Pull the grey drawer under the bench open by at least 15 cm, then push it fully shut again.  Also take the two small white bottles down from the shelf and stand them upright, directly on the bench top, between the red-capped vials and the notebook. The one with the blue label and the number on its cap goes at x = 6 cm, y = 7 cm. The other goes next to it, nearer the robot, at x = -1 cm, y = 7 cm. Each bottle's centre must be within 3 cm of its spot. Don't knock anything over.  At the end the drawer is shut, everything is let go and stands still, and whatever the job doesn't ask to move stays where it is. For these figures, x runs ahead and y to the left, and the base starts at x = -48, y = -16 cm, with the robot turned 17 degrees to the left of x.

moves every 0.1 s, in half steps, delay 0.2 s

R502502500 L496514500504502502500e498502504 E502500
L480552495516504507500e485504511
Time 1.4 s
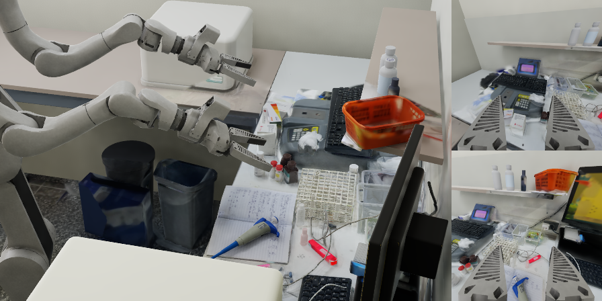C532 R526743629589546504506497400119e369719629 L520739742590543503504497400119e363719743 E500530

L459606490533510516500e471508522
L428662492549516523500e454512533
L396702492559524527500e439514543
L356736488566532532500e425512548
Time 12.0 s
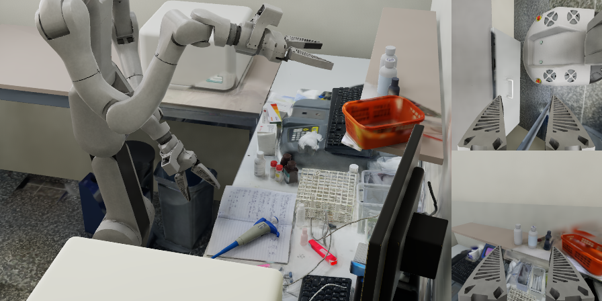C532 R566687664595529507508499400119e434718649 L480860750550586489416552518119e422717802 E500530

B520508492
B520508492
B515506494
B511504496
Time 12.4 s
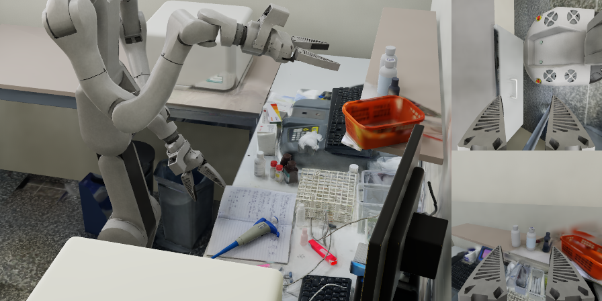C532 R570687663595529506506499400119e438718650 L486860750550586488417552520119e428717803 E500530

B506503498
hold
hold
hold
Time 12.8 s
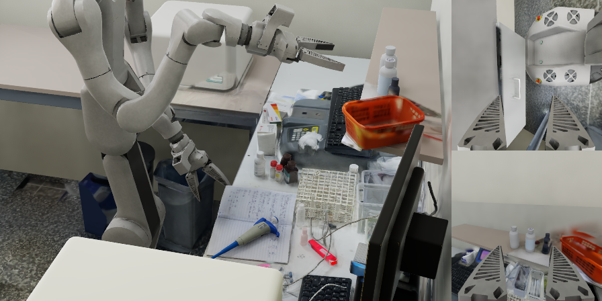C532 R573687662595529505506499400119e440718651 L489860750550586488417552520119e432717804 E500530

hold
L525516494501500506460
L549530490502500510460
L556524486502498508460
L554528485501498506460
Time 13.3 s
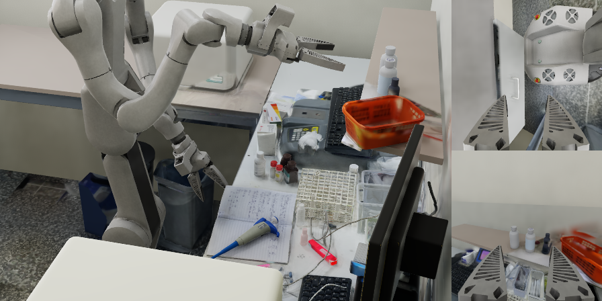C532 R573687662595529505506499400119e440718651 L490861751548587488416550521099e434718803 E500530

L551536483500500508465
L551534481499500506490
L541522484
L525522486500500502500
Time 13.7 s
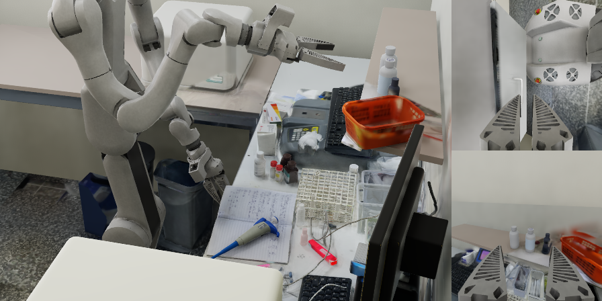C532 R573687662595529505506499400119e440718651 L501869749543590490413544522029e443720795 E500530

L518524489
L516520488
L516516488
L512512489
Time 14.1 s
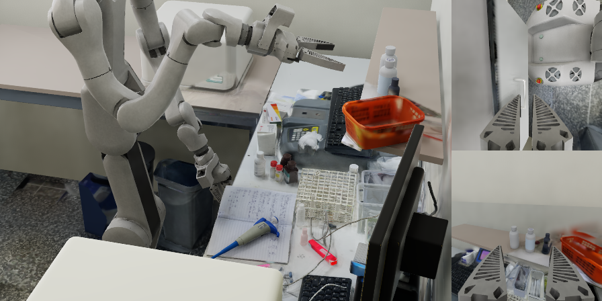C532 R573687662595529505506499400119e440718651 L506874748542590491412543522029e448722788 E500530

L510510491
L510510491
L510510491
L510510489
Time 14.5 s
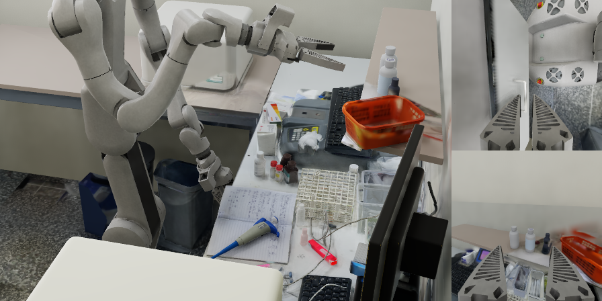C532 R573687662595529505506499400119e440718651 L507876748542590491412543522029e450723784 E500530

L508506490
L504502493498498500480
L502500493498498500480
L503498495498500500493
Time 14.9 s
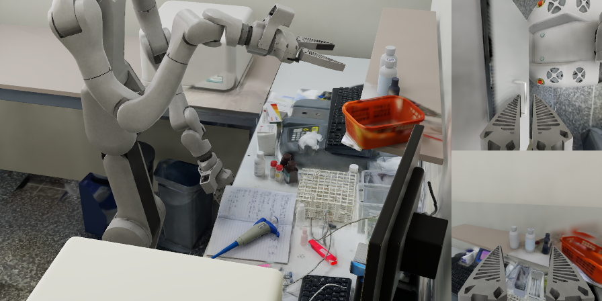C532 R573687662595529505506499400119e440718651 L508878747542590491412543522023e452723780 E500530

L501500496
hold
hold
hold
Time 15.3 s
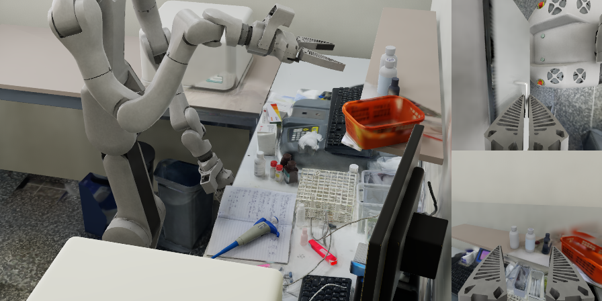C532 R573687662595529505506499400119e440718651 L509878746542590490412543522009e452723780 E500530

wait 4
L488500503
L477500506
L452500516
L436502524
L421504530
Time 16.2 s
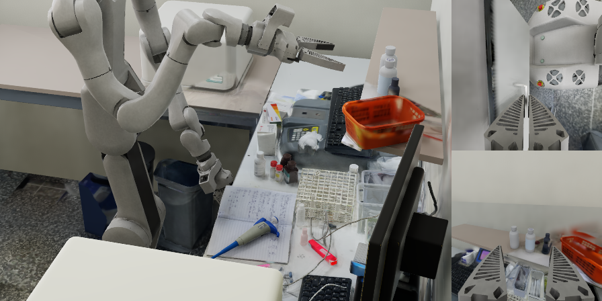C532 R573687662595529505506499400119e440718651 L507878745542590489412543521010e450723782 E500530

L415506531
L415506531
L416506529
L416504529
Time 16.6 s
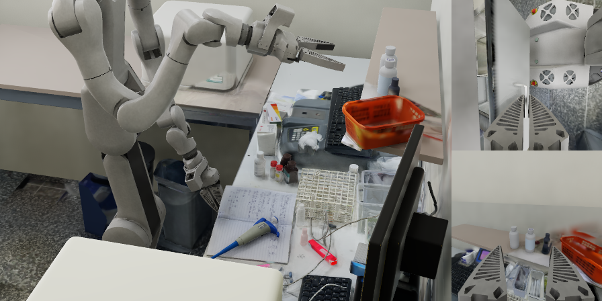C532 R573687662595529505506499400119e440718651 L494878748542590489413544521010e443723788 E500530

L421504530
L446504524
L455502519
L461500518
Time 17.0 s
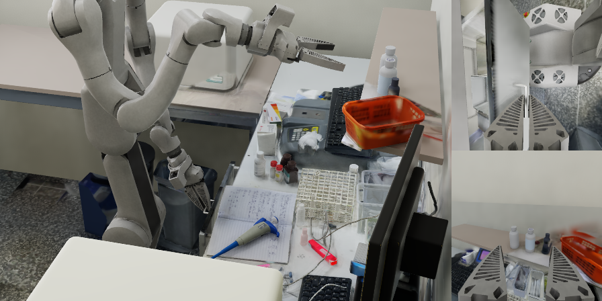C532 R573687662595529505506499400119e440718651 L480878752542590489412543521010e436723792 E500530

L463500517
L467502516
L473502515
L477502514
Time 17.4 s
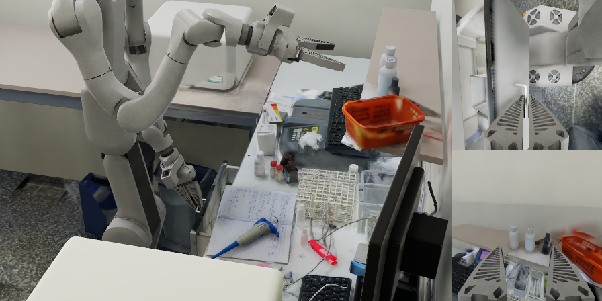C532 R573687662595529505506499400119e440718651 L474878754542590489412543521010e432723793 E500530

L480500511
L480500511
L481500513
L482500513
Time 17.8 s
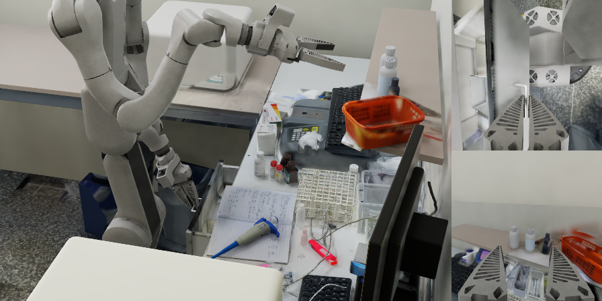C532 R573687662595529505506499400119e440718651 L470878755542590489412543521010e431723794 E500530

L486500512
L492500510
L496500509
L496500509
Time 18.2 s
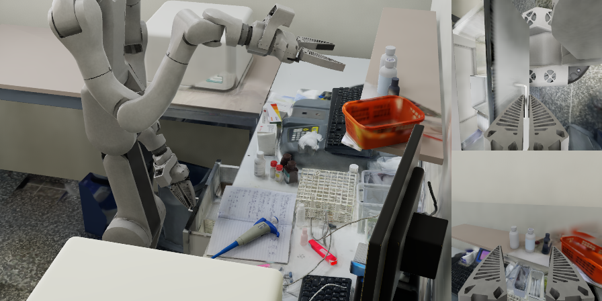C532 R573687662595529505506499400119e440718651 L468878755542590489412543521010e429723794 E500530

L496500509
L498500507
L499500504
hold
hold
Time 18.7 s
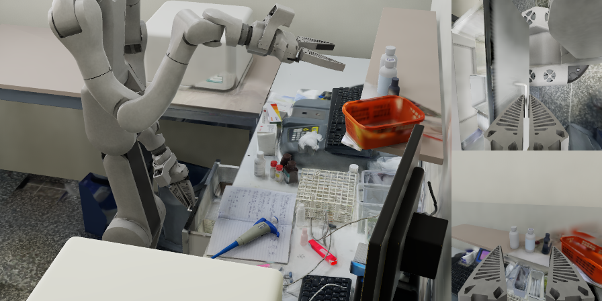C532 R573687662595529505506499400119e440718651 L467878756542590490412543521010e429723794 E500530

hold
R506500499500500500493 L516500498
R512500497500502500493 L531500492
R519498495500502500484 L556500486
R523498494500502500487e512492472 L575498479
R525496494500502500475e512490464 L592494473
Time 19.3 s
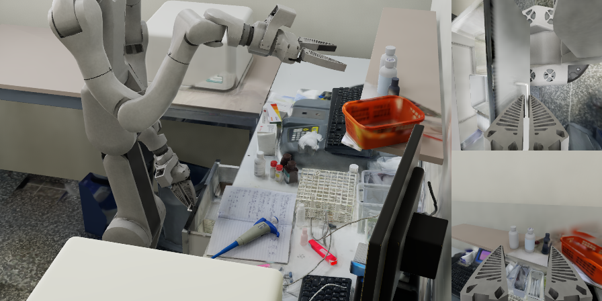C532 R574687662595530505505499400108e441717650 L469879756540591490412542522010e431723794 E500530

R527498491500502498482 L592494471
R527498491500500498493 L589494470
R525500494500500500482 L587494470
R527496491500502500481 L587494468
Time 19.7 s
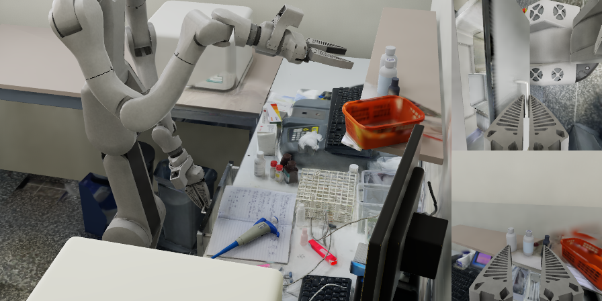C532 R579687661595530504504499400078e443716646 L483879754540591491412541522010e438723791 E500530

R524496496500502500492e512488472 L581494470
R516496498e506490468 L558494475
R514496490500502498488 L548496478
R513498495500500498488 L542498477
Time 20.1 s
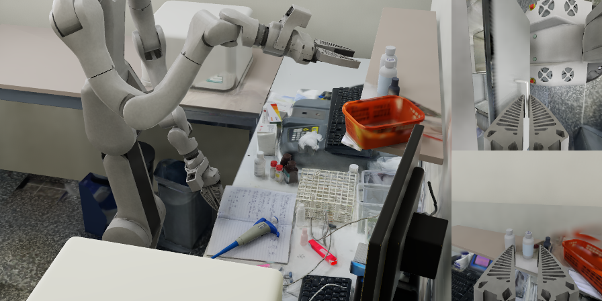C532 R583687660595530503504499400059e446714643 L497879751541591491412542522010e445723786 E500530

R512500499500500500494 L541496475
R510498498 L537494476
R508498498e502492475 L530494478
R508500498500500500494e501492469 L526496479
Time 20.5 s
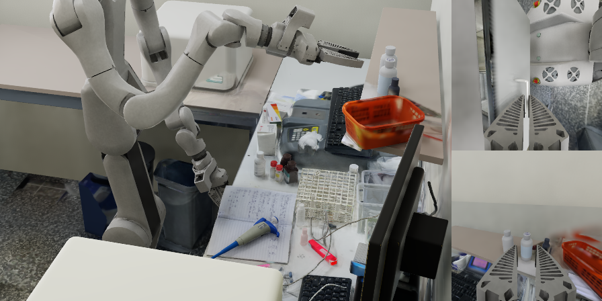C532 R586687659595530503504499400046e446713639 L504879749541591491412542522010e449723783 E500530

R508498492500502498494 L522496480
R505498497 L522496480
R506500499 L520496481
R505500495e502492481 L520496481
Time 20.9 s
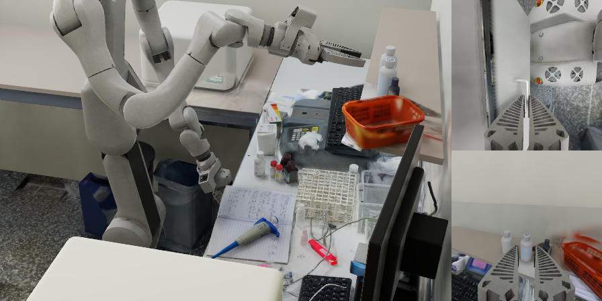C532 R587687659596529503503499400040e447711636 L507879749541591491412542522010e451723781 E500530

R505498497e503492479 L518496481
R503498495 L514496482
L508496484
L506496484
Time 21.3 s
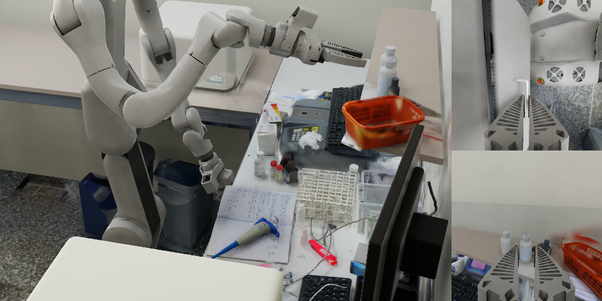C532 R587687658596529502503498400040e447711634 L509879748541591491412542522010e453723780 E500530

L507496486
L507496486
L505496486
L504498491
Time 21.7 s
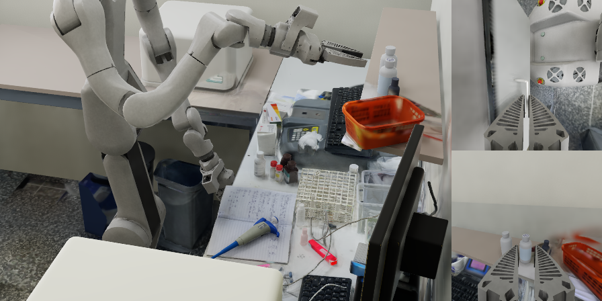C532 R588687658596529502503498400040e447710633 L510879748541591491412542522010e453723779 E500530

L504498493
L504498493
L504498493
L503498495
R531504501 L499498496500500500520
R561506504 L495498497500500500520
R565498498 L491500504500500500511
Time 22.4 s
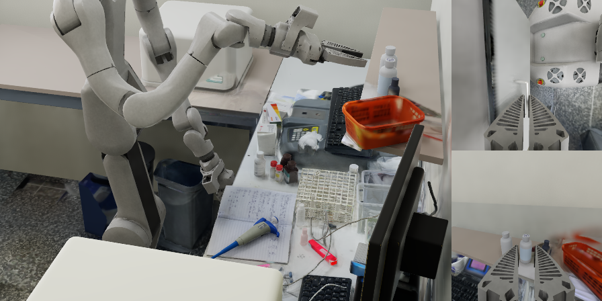C532 R588687659596529502503499400040e447710633 L510879747541591491412542522010e453723779 E500530

R560494500 L475476516
R560494500 L465448519
R549494498 L464452528
R534492498 L468452530500492500500
